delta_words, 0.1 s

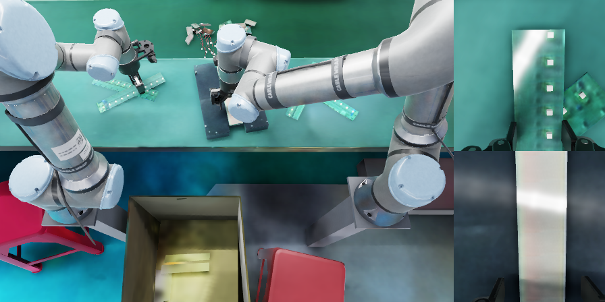R 2 863 571, 1 100 0, 98 -1 17, 77. L -346 895 677, -1 100 1, 51 2 -86, 47. Camera 909, -2 91 42, 100 2 0

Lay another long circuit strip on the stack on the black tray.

R right 1 open 1 L right 0 tipaway 0 close 8
